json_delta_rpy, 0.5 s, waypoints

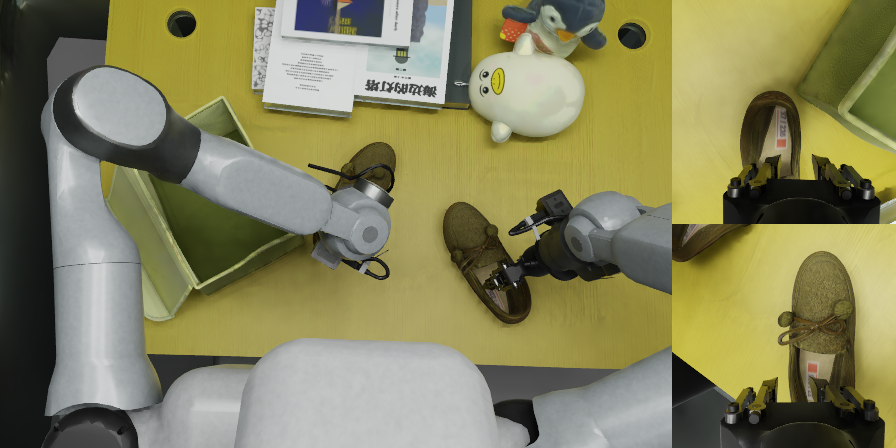R 233 -283 107, -16 29 -94, 47 -82 -33, 38. L 346 -2 110, 21 12 -97, 44 88 20, 37. Camera 115 -18 1338, 17 1 -99, 3 -100 0

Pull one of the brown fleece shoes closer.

{"right": {"position": {"x": -9.2, "y": 18.0, "z": -58.1}, "rotation": {"roll": 0.2, "pitch": 0.2, "yaw": -0.1}, "grip": 0.43}, "left": {"position": {"x": 13.0, "y": 2.1, "z": -52.9}, "rotation": {"roll": 0.2, "pitch": -0.1, "yaw": 0.4}, "grip": 0.43}}
